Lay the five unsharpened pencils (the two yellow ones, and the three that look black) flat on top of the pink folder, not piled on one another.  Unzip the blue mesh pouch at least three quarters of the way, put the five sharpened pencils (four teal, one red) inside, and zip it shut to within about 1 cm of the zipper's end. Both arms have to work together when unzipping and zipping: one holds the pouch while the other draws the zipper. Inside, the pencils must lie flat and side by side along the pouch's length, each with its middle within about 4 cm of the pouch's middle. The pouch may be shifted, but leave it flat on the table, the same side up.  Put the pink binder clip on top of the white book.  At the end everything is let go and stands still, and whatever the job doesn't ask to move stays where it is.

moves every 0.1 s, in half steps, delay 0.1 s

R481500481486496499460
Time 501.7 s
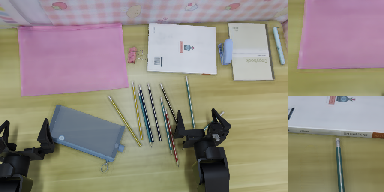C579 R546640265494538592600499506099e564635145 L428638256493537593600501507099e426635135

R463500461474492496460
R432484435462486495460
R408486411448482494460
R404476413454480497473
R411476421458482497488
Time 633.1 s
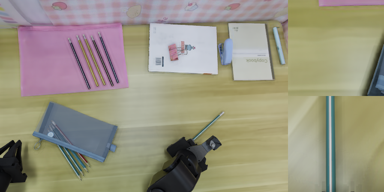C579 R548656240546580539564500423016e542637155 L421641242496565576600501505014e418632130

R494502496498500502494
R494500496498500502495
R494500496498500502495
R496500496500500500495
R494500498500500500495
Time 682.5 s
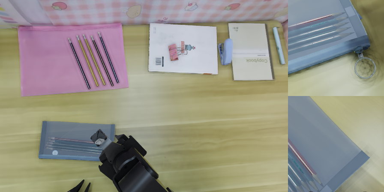C579 R485638241460583539571501570034e567628184 L469642215529571564591500458015e429631113

R500478504506498502500 L498496496
R502480506
R502480504
R502480506
R504486504
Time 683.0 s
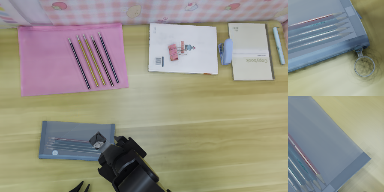C579 R485636241459582540570500571034e567628185 L469641214530571564591499458015e429630113

R504494502
hold
hold
hold
hold
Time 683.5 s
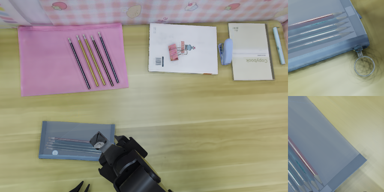C579 R485635242459582541570500571034e568628185 L469641214530571564591499458015e429630113

hold
hold
hold
hold
hold
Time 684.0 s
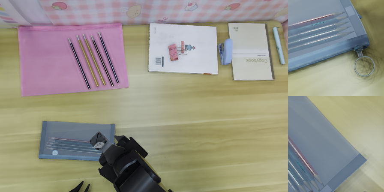C579 R485635242459582541570500571034e568628185 L469641214530571564591499458015e429630113

hold
hold
hold
hold
hold
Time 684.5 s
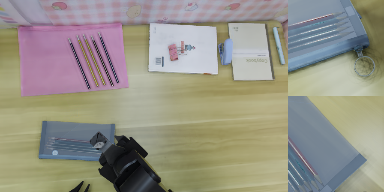C579 R485635242459582541570500571034e568628185 L469641214530571564591499458015e429630113

done
